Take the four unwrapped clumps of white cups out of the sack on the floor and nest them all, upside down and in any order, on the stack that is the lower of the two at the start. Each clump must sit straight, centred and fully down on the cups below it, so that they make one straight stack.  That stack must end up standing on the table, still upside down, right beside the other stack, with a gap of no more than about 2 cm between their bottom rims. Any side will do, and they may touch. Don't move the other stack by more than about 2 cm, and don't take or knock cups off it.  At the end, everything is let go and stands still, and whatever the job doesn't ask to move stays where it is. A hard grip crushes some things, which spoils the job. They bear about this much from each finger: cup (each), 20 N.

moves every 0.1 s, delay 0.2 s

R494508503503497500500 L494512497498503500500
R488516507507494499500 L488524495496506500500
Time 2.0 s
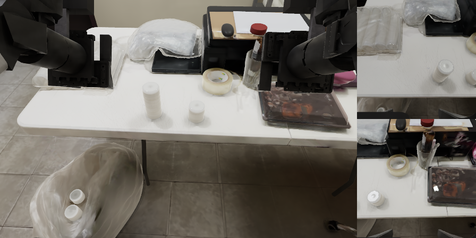C547 R549574342506566575600500492073 L448576349505568574600500493074

R483525509509492499500 L482537491494508501500
R479530511510489500500 L482546488492511501500
R478528515512488500500 L485547487492514501500
R485516513511491500500 L493531492495513501500
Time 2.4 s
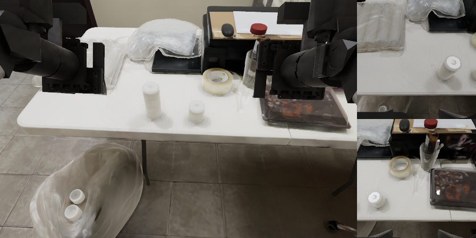C547 R546579343504562579600500496073 L442582348506570571600500492074

R484513514512491500500 L494530493496513501500
R482512515514490500500 L492535494496514501500
R478520515514488500500 L488546490493515501500
R483517510510490500500 L490539491493511501500
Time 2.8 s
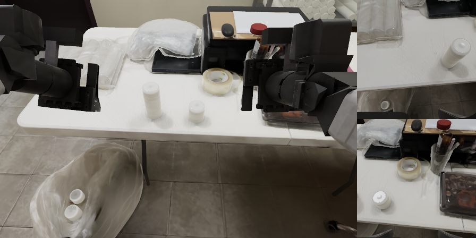C547 R542586346497554584600500504073 L438591346511573567599500483074

R483516511511490500500 L492538491493512501500
R481517514512490501500 L491539492494513501500
R477526514512488501500 L487546490493514501500
R482523509508490501500 L490539490494511501500
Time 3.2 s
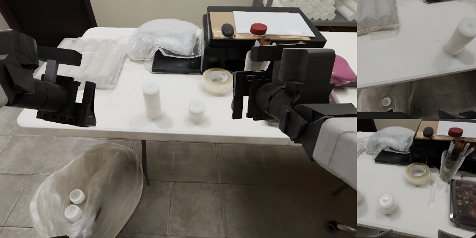C547 R537592348489545589599500512073 L433601343516577562597501475074

R482521509509490501494 L492539489494512501500
R481518511512490502494 L491538490495513501500
R477524513513488502500 L487545489494514501500
R482522507509490501500 L490538489494510501500
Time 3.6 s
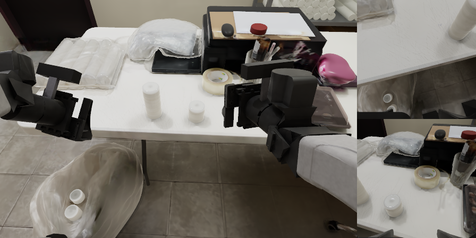C547 R532599351481537591598501520068 L428611341519581556594500467074

R481518507510490502500 L491538488494511501500
R480512510514490503500 L490537489495512502500
R476519511515488503500 L487545488494514502500
R482517505510490502500 L491537487494510501500
